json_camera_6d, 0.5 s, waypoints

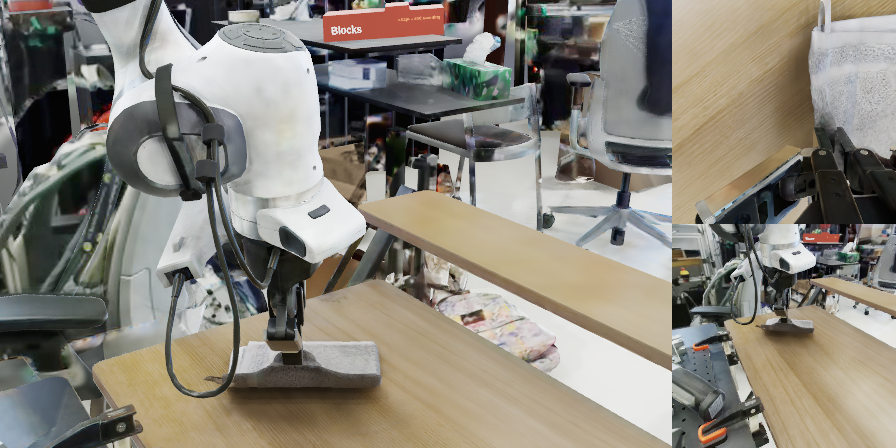R -47 135 777, 4 83 55, 2 -55 83, 9. Camera 480, 0 -93 -35
{"arm": {"position": [-0.047, 0.135, 0.777], "rotation": [-0.999, 0.018, 0.038, 0.022, -0.552, 0.834], "gripper": 0.009}}

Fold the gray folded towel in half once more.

{"arm": {"position": [-0.052, 0.083, 0.851], "rotation": [-0.999, -0.022, 0.046, 0.049, -0.242, 0.969], "gripper": 0.000}}
